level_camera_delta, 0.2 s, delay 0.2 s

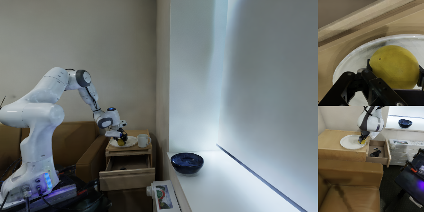R -326 510 1327, 12 93 35, -94 0 33, 62. Camera 737, 0 14 99, 100 0 0

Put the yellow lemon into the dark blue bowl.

R499499495499500500460
